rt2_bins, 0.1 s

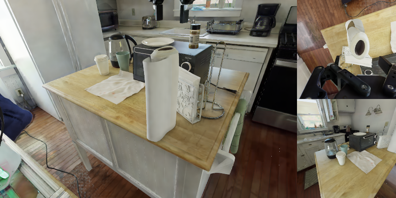R 423 -370 358, 2 0 -100, 38 93 1, 88. Camera 17 -557 405, 71 47 -53, 52 -85 -5

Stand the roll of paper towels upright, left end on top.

0 128 128 128 128 128 128 1
